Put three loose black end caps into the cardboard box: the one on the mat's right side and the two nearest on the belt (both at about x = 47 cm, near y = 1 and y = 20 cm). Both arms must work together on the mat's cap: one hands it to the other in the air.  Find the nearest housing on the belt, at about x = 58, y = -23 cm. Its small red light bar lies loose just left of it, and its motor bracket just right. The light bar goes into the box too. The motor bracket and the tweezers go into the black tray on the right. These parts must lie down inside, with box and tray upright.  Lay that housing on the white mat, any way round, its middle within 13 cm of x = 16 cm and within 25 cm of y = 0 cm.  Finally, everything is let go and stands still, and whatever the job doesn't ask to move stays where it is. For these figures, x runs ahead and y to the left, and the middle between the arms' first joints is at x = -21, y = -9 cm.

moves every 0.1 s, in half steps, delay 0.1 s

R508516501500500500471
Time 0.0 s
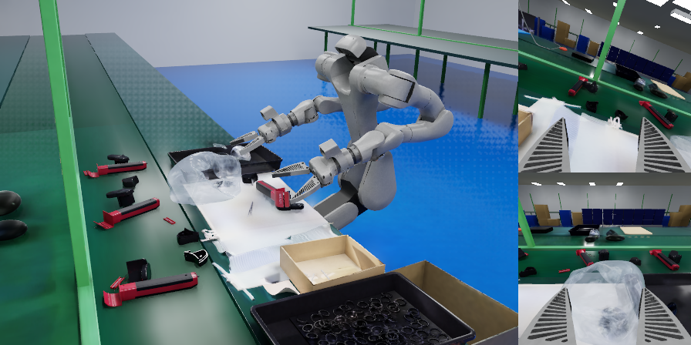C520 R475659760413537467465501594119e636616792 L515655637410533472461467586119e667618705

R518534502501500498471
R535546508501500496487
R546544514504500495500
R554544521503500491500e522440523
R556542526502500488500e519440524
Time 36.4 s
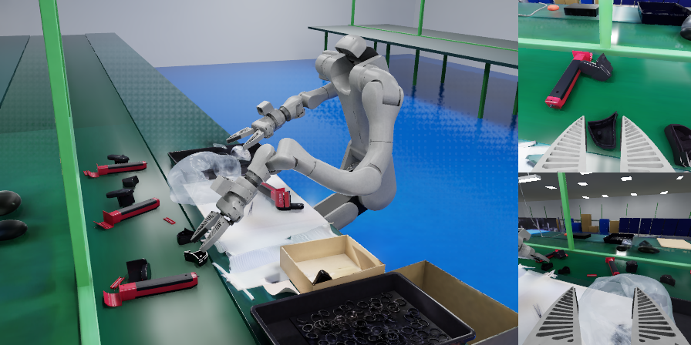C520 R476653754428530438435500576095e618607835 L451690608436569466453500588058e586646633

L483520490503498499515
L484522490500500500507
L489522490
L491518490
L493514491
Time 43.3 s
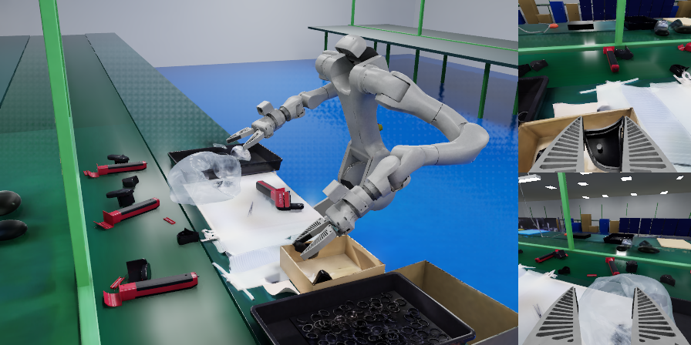C520 R476653754428530438435500576095e618607835 L526681581423562481478502597065e666608637

L501522496
L497516497
L494518498
L494518498
L494514498
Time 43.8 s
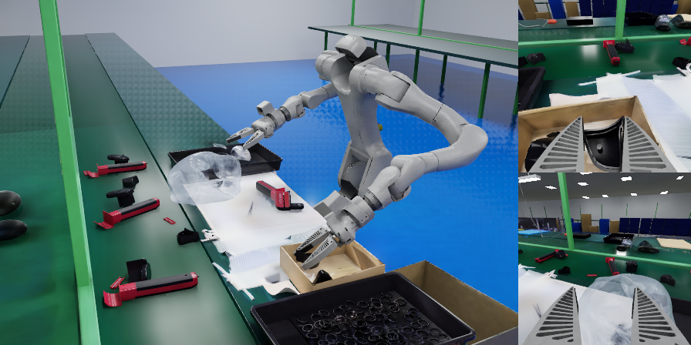C520 R476653754428530438435500576095e618607835 L527688580424562482478502598065e665610637

L494510498
L494508498
L494508498
L494508498498502499490
L494508498
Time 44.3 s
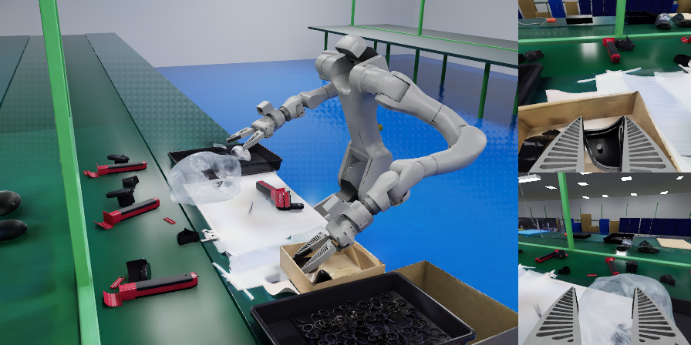C520 R476653754428530438435500576095e618607835 L526692580424562482478502598065e664611637

L496504499
hold
L497498497
L497498497
L496498499
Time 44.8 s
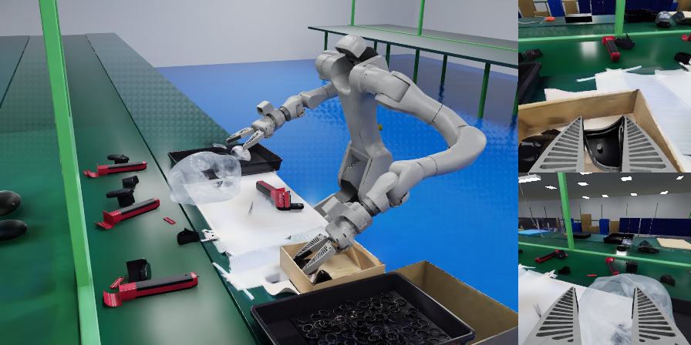C520 R476653754428530438435500576095e618607835 L526693580424562482479503598065e664611636

hold
hold
hold
L500500500500500500514
L500500500500500500513
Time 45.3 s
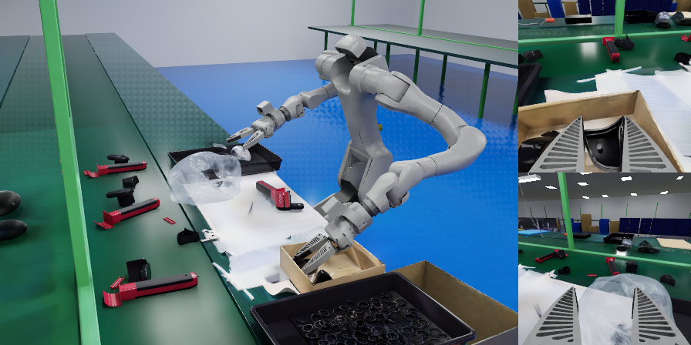C520 R476653754428530438435500576096e618607835 L526692580424562482479503598065e663611636

L500500500500500500512
hold
hold
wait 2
L501468498
L503438497
